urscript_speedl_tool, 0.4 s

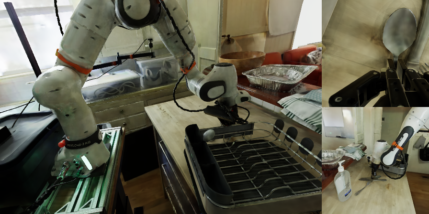R 296 492 661, 18 98 3, -60 9 79, 8. Camera 507, -5 44 90, 99 11 0

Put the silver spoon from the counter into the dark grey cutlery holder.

speedl(in_tool([0.016, -0.011, -0.056, 0.01, 0.03, -0.03]), a=5)
rq_move(255)
